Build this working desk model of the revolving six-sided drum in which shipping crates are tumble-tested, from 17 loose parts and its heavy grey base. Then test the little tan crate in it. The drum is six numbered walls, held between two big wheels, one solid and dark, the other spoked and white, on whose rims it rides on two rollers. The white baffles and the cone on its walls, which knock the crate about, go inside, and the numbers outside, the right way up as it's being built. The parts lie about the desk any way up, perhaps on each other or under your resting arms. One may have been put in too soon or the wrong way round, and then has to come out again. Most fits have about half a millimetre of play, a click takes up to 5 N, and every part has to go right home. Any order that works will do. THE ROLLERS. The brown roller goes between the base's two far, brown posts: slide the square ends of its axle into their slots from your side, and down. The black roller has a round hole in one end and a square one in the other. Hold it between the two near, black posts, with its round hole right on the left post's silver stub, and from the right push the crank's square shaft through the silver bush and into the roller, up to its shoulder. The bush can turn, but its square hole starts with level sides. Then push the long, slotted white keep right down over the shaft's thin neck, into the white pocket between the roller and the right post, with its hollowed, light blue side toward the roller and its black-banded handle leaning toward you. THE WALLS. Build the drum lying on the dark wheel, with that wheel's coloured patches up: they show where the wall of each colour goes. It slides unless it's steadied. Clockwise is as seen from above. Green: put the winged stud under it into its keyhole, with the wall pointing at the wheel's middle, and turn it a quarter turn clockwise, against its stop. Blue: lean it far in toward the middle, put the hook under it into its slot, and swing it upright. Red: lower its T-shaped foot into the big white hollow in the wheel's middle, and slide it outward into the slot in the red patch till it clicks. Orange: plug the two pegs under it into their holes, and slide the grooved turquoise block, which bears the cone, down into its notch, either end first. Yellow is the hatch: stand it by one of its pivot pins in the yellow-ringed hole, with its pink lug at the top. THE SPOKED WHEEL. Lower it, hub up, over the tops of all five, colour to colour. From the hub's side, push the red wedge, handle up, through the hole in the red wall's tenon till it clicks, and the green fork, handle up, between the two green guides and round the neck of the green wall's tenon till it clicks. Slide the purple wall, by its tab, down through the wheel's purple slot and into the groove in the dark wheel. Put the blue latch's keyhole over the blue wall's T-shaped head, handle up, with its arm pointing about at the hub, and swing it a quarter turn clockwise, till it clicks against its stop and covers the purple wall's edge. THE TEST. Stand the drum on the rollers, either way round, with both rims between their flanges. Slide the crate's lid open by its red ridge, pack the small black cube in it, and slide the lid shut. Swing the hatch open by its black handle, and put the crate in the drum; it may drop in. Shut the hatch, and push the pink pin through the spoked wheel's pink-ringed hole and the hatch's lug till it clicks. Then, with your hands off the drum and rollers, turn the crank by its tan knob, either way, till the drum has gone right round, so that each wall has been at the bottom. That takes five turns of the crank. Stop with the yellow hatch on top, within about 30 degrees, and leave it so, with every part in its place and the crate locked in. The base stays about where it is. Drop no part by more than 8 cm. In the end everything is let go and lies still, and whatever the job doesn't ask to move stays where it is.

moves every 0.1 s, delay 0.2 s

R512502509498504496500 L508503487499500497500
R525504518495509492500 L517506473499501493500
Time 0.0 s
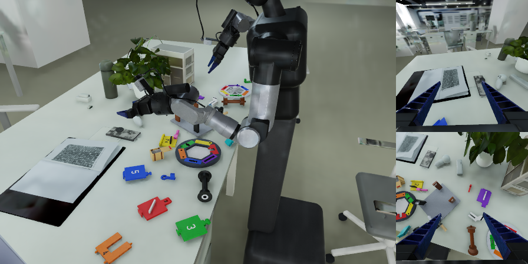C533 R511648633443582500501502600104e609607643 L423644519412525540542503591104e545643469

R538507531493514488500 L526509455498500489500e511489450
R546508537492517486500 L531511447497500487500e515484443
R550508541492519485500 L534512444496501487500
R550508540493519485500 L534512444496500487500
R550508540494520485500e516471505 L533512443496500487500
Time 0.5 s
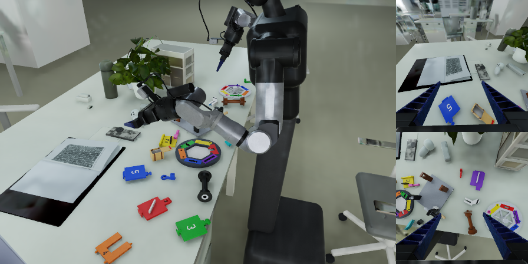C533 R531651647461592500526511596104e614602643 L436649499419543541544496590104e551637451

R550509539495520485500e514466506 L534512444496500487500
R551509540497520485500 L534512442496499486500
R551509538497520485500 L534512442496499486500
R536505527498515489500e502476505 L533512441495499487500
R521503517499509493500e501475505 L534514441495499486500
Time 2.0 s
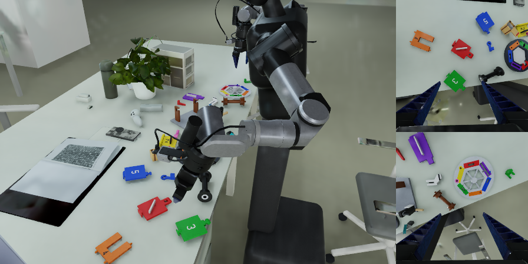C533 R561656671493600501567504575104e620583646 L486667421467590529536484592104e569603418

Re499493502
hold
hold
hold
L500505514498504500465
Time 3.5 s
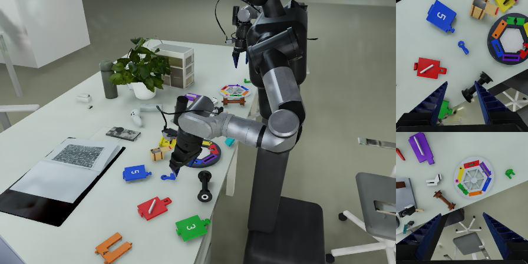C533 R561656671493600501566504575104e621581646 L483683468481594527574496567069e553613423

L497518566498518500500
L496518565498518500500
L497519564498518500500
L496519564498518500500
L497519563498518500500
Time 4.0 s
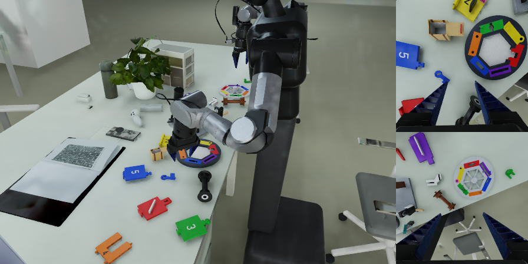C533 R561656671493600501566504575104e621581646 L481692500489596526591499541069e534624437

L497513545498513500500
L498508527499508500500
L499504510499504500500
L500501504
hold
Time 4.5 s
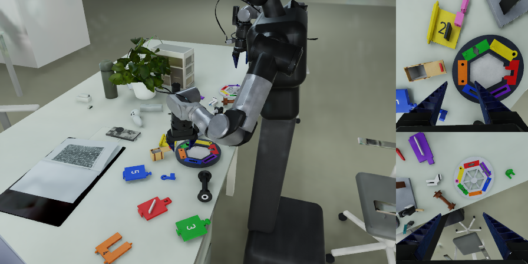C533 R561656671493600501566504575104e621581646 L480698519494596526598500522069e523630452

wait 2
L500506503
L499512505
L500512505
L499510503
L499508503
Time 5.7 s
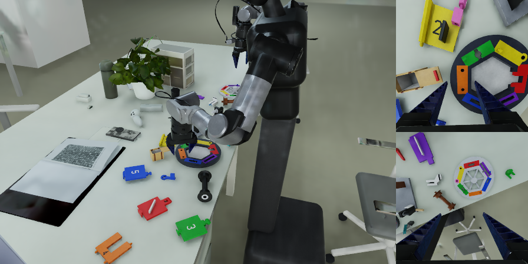C533 R561656671493600501566504575104e621581646 L479705521495597525598500522069e523631455

L499502501500500500471
L500500501500500500470
L500500502500500500482
L500500502500500500487
L500500501500500500487
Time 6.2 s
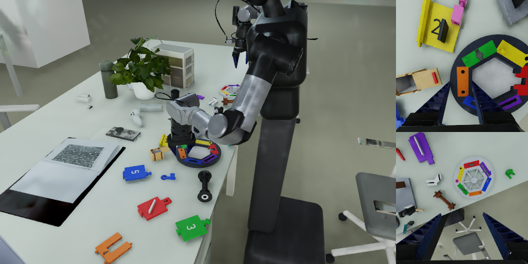C533 R561656671493600501566504575104e621581646 L479706522495597525598500522054e524632456

L500500501500500500487
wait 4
L502499495500493500490
L503499490500486500490
L506499485500480500490
L508499482500476500490
L511499482501474500490
L512499483501474500490
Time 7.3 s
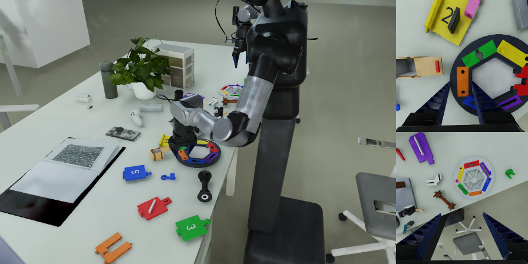C533 R561656671493600501566504575104e621581646 L481706516488597522588500548054e530634454

L514499484500474500490
L515499485500474500490
L517499486501474500490
L518499487501474500490
L518499489500474500490
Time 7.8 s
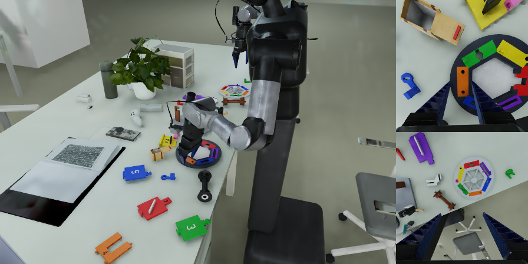C533 R561656671493600501566504575104e621581646 L488706508478597514555500584054e544638453

L518500491500474500490
L514500494501482500490
L509500496501490500490
L504500497500495500490
L502500499
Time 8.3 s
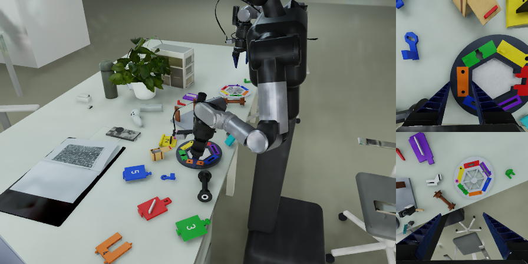C533 R561656671493600501566504575104e621581646 L495706504474596506521500598054e556640456

hold
hold
hold
L501500499500500500516
L501500499500500500516
L500500499500500500512
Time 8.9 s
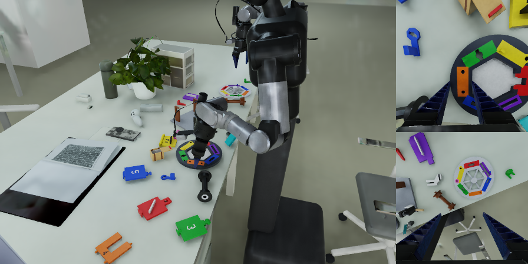C533 R561656671493600501566504575104e621581646 L495706504474597505520500598057e557640456

hold
hold
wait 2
L502490500
L505480499
L497474485500494499477
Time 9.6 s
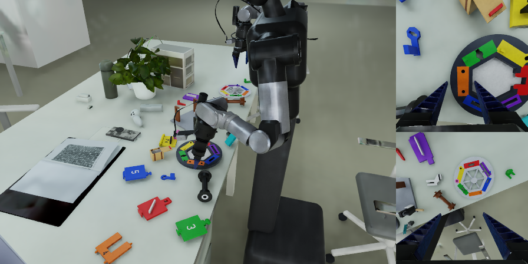C533 R561656671493600501566504575104e621581646 L496705503475597505520500598068e557640455

L488473471500488499477
L477480457499482500486
L472487451500479500500e488493484
L470492446499477500500e485491481
L469493445499477500500
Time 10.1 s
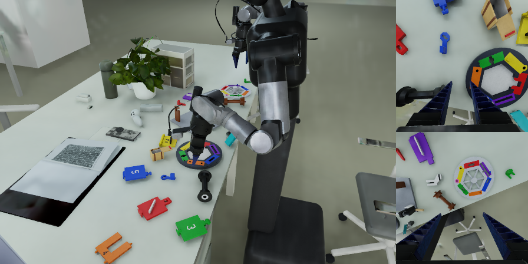C533 R561656671493600501566504575104e621581646 L490695488476597500496499600046e555639452

L471495446499477500500
L471497445499476501500
L472507448499477501500
L472515449499478501500e485492490
L482514464500485501500e488492489
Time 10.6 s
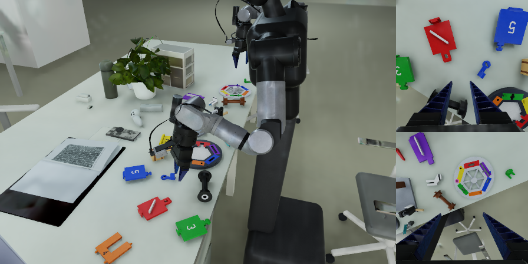C533 R561656671493600501566504575104e621581646 L475694460477597489456500590046e548636447

L490509477499491500500
L496505492500496500500
L497501497
hold
hold
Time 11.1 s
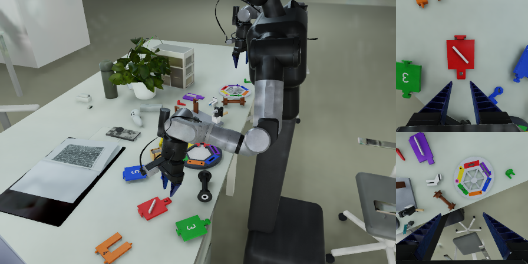C533 R561656671493600501566504575104e621581646 L469698450478596485443500582046e545634445

hold
L498511498
L496522496
L497525496
L497522498
L498513499
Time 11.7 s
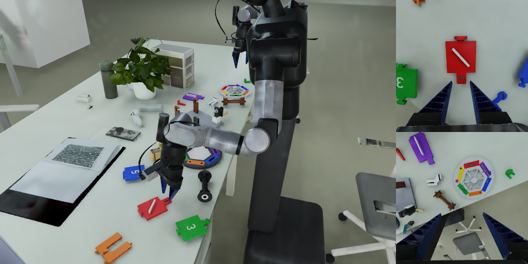C533 R561656671493600501566504575104e621581646 L468704448478596485443500582046e544634445

L499505501500500499466
L499500501500500499466
L499500501500500500479
L500500501500501500485
L500500501500501500485
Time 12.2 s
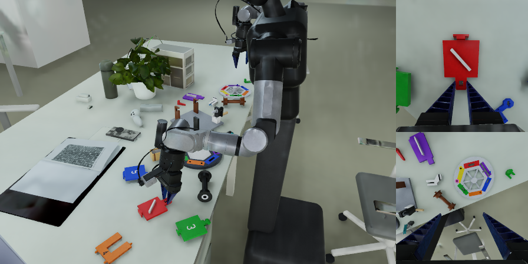C533 R561656671493600501566504575104e621581646 L467707448479597485443500582028e543635446

L501500500500500500485
L500485500
L500470500
L497477499
L498492500
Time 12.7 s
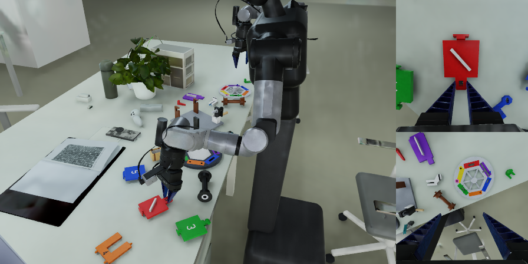C533 R561656671493600501566504575104e621581646 L468702448480597485443501582028e543634446

hold
hold
R490500487498493502493 L502494515504499498490
R481501474496486504493 L504488530509498497490
R470501459494478507500 L503479547514497496490
R464502451494474509500 L505475556516496495490
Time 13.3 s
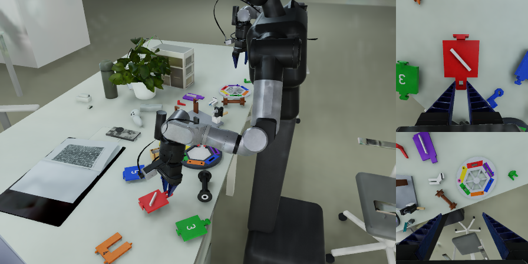C533 R558656666490599497559508580098e619582647 L469698454482598490442497581028e541634446

R461502448494473511500 L504473561517496495490e483498506
R462501447494473511500 L505473560517497494490e483496503
R462501447495474512500 L506474557516498493490
R462501447496474513500 L506474560517497493490
R463502446497474515500 L506473561517496493490
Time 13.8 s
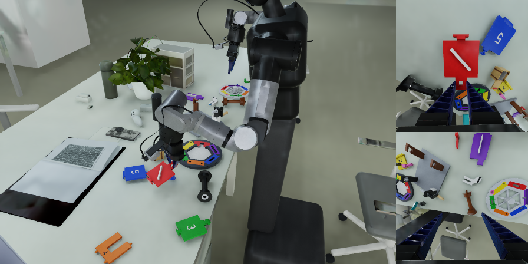C533 R538657640477595480513524596097e614586649 L473686484494598519435481573028e534634450

R463502445497474515500 L506474559516497492490
R463502446498475516500 L507475560516497492490e484498512
R461501447499476517500 L507475560515497491490
R462501445499477518500 L508475560515498491490
R462500445500477519500 L508473561516498490490e487499518
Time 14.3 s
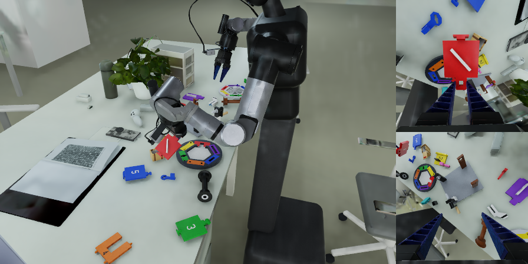C533 R519658614464586463462523590097e604595649 L477672515505588547426472561028e527634458

R463501445500477519500 L508474560516497490490e488497514
R462500445501478520500 L507475558515498490490
R462501446501480521500 L508475560515499489490
R463501446501480521500 L507474560515498489490
R463502447502482522500 L506481543511499492490e492496508
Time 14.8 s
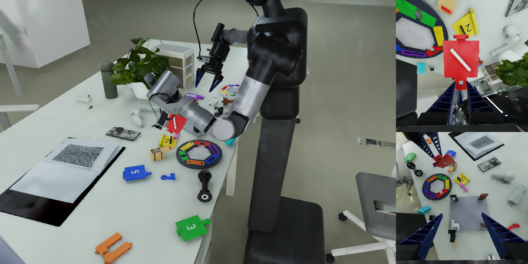C533 R499658586453571448425500567097e592610644 L481659546518569570418471549028e521634468

R462501447503483523500 L504488526506500495490e491494494
R475502461502488515500 L500498508
R485501477501493508500 L501499504
R493501491501497504500
R498501496 Le498497492
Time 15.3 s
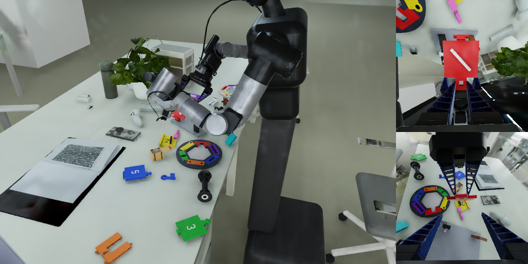C533 R484658565447558438415472546097e581622636 L483654558522559577415473545028e518633472

Le498497492
hold
hold
hold
hold
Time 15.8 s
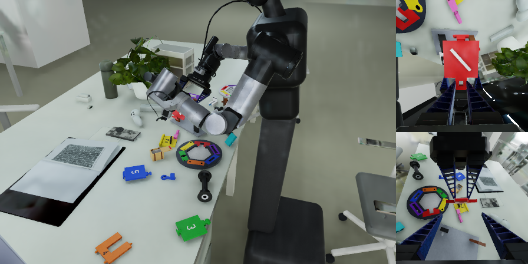C533 R484659564447557437415471545097e580622635 L483654559522560577415473545028e518633471

hold
hold
hold
hold
R496504497
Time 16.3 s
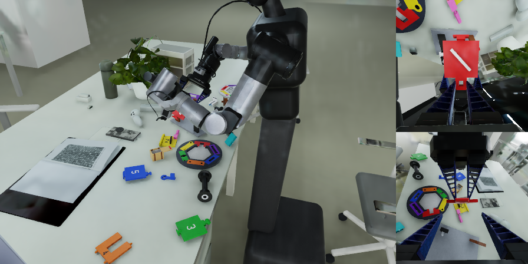C533 R484659564447557437415471545097e580623635 L483654559522559577415473545028e518633470

R493507493
R492508491500501499500
R495505495
R495505495
R494507494
R493507492
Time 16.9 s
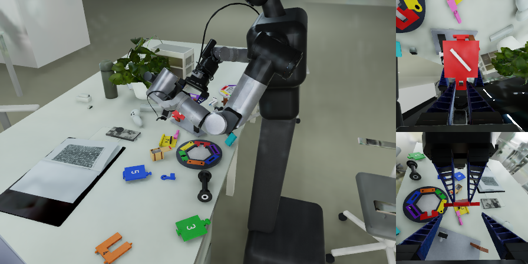C533 R481662562447558438416472546097e577625632 L483654559522559577415473545028e518633470

R494506493
R494505493
R495504494
R495504495
R496503497
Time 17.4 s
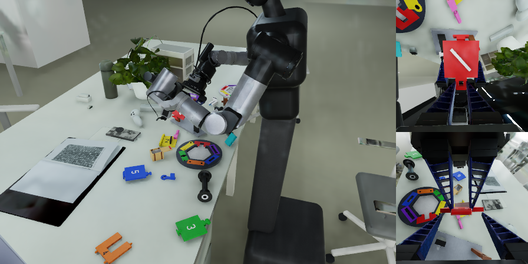C533 R478665558447558438416472546097e574627629 L483654559522559577415473545028e518633470

R497503497
R497502496
R497502496
R497502497
R497502498
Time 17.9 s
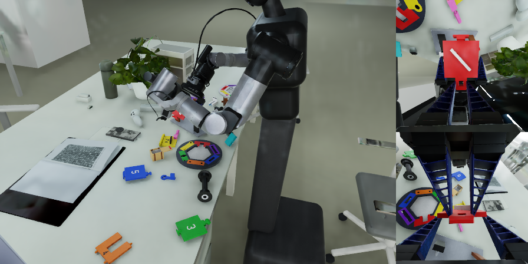C533 R476667556447558438416472546097e573628627 L483654559522559577415473545028e518633470

R497502497
R497502497
R497502497
R497502498
R498501498
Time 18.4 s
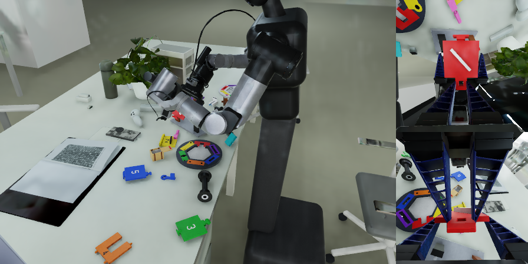C533 R475668555447558438416472546097e572629626 L483654559522559577415473545028e518633470

R498501498
R498501498
R497502498
R497502497
R498501497
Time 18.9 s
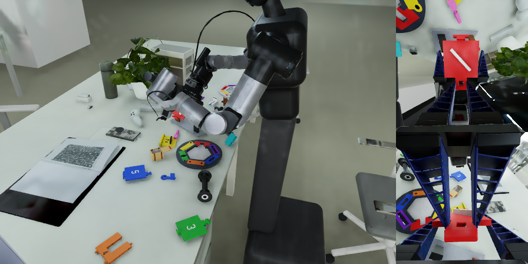C533 R474669554447558438416472546097e571629625 L483654559522559577415473545028e518633470

R499500499500500500467
R499500500500500500467
R499500500500500500480
R499499500500500500486
R499499500500500500486
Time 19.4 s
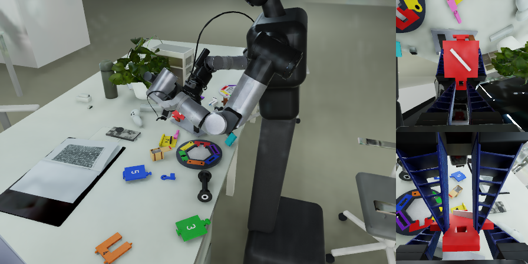C533 R474670553447558438416472545079e570630624 L483654558522559577415473545028e518633470

R500499500500500500486
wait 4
L500500500500500500518
L500500500500500500518
L500500500500500500514
hold
hold
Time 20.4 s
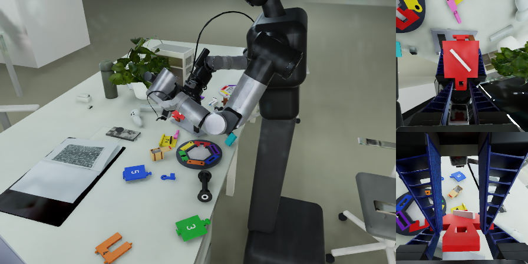C533 R474670553447558438416472546080e570630624 L482654559522559577415473545044e518633470

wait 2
L497493491
L495487482
L491484478
L492484478e493488477
L495490487e495491481
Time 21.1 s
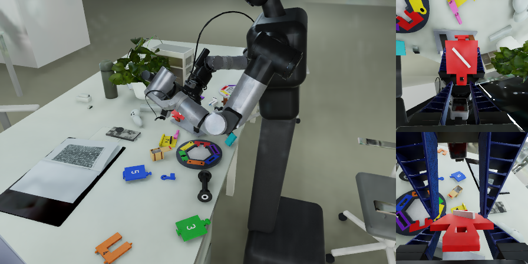C533 R474670553447558438416472546080e570630624 L481649552523559577415473545044e516631467

L498498495
hold
hold
hold
R508509494502498496490 L503511490497500500460
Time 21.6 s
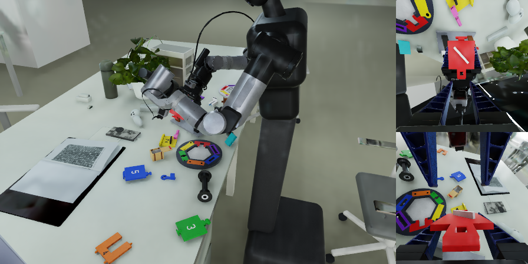C533 R474670553447558438416472545080e570630624 L480647550522559577415473545044e515629462

R516518487505496493490 L506521480494501499460
R526527477507493489490 L511535468490502497469
R533533472509492486490 L513541462488503497488e506493473
R535535471510492485490 L515545459487503497500e506491470
R535534471509491486490 L515545459487503497500
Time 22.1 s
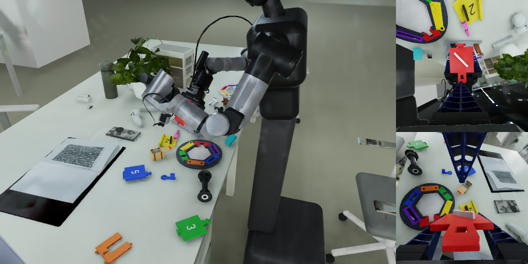C533 R483680546461571441409480536079e566630620 L484659539526567569416481550000e518628457

R534534472509491486490 L515545460487502496500
R535535472510491485490 L515544459487502496500
R525526479507494489490 L515544459487502497500e505492482
R515516488504496494490 L515544459487502497500e504491483
R506508497502499497490 L516544458486503497500
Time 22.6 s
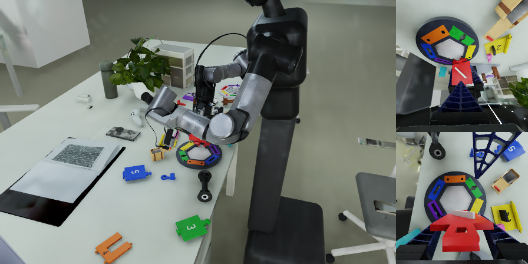C533 R500695532488585449402499521079e557632610 L491681518532580551418497557000e521626447

R503503498 L516544459486502497500
L511531471491501498500
Re495496504 L507519482495501499500
Re495496504 L503508492
L502503496
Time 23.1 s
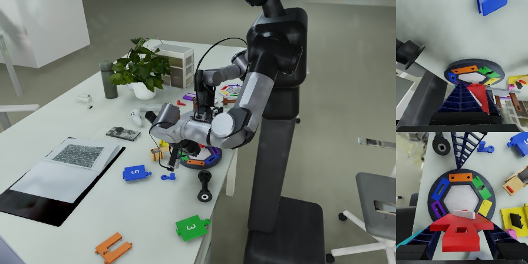C533 R501697532490586450402501520079e555632608 L497698502536587535420510559000e523624443

hold
hold
hold
hold
hold
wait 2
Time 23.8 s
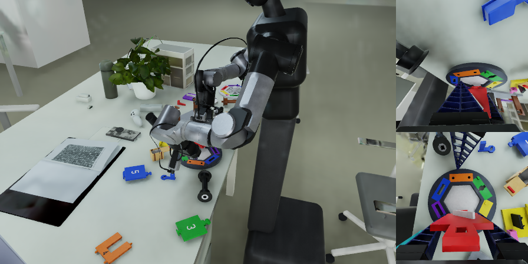C533 R501697532491586451402501520079e555631608 L497699501537587534420511559000e524624443

R500502500501500500508 L500503499500500500508
R500503500 L500506499
R500504500 L501507499
R500503499 L501506500
R501503499 L501505500499500500500
R501503498 L501504500
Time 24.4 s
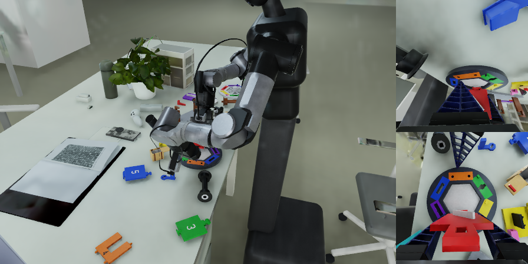C533 R501699532490587451402501520080e554631608 L497701501536587534420511559000e524624443

R501503499 L500503500e497497499
R501503499500499501500e498498504 L500504500e497497499
R501503499e498497504 L500504499
R500503500 L500503500
L499503501
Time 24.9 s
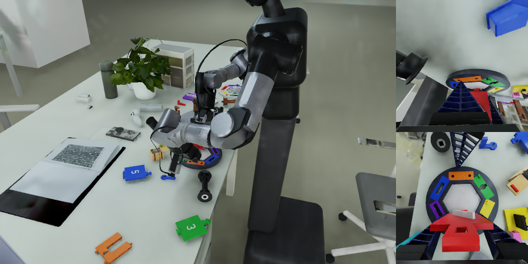C533 R501700532490587451402500519080e554631608 L498703500536587533420511559000e523624443

R500502500 L500503501
R500502499 L500504501
R501502499 L500504501
R501503499 L500504501
R501503500 L500503501
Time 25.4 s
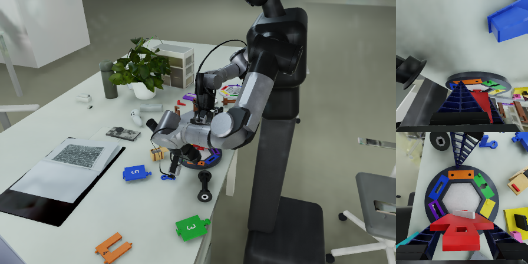C533 R501701532490587451402500519080e554631609 L497705500536587533420511559000e523625444

R501503500 L500503501
R501503501 L499503501
R501503501 L499503501
R501502501 L500503501
R501502501 L500503501
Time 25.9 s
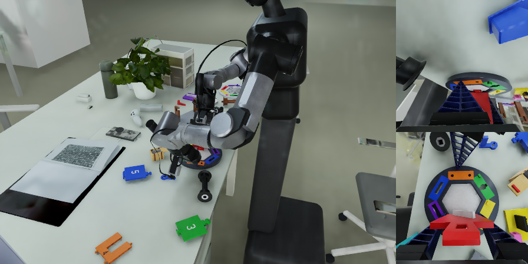C533 R501701532490587451402500519080e554631609 L497705500537587533420511559000e523625444

R501502501 L499503501
R501502501 L500503501
R501502501 L500503501
R501502501 L499503501
R501502501 L499503501
R501502501 L500503501
R501502501 L500503501
R501502501 L500503501
R502502502499500500490 L500503501
R502501504498500500490 L499503501
R503501505498500500490 L499503501
R503501506498500500490 L500503501
R502501506498499500490 L500503501
R502501505 L500503501
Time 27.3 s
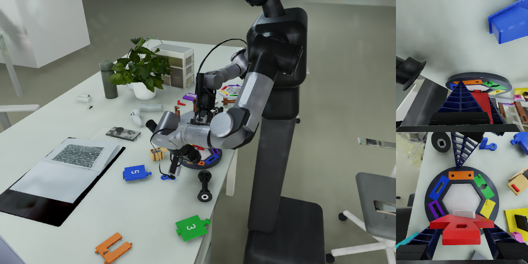C533 R501701532489585448402499519080e556631610 L497705500537587533420511559000e523625444

R501501505 L500503501
R501501506 L499503501
R502501507 L500503501
R502501507 L500503501
R502501507 L499503501
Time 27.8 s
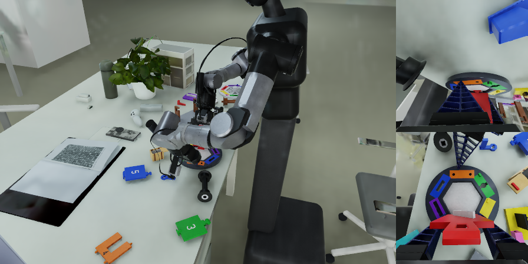C533 R502701534490584447402499518080e557631612 L497705500537587533420511559000e523625444

R501501506 L499503501
R501501504 L500503501
R501501503 L500503501
R501501503 L500503501
R501501503 L499503501
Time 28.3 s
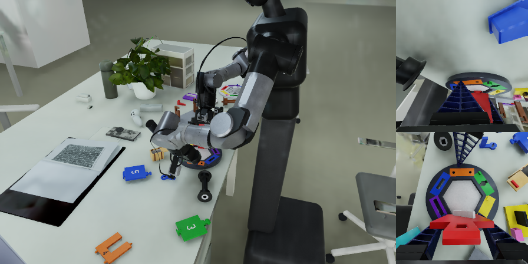C533 R502701535490584447402499518080e557631613 L497705500537587533420511559000e523625444

R501501503 L499503501
R501501502 L500503501
R501501502 L500503501
L500503501
L499503501
L499503501
L500503501
L500503501
L500503501
R501501503 L499503501
R501501504 L499503501
R502501505 L500503501
R502501505 L500503501
R502501505 L500503501
R502501505 L500503501
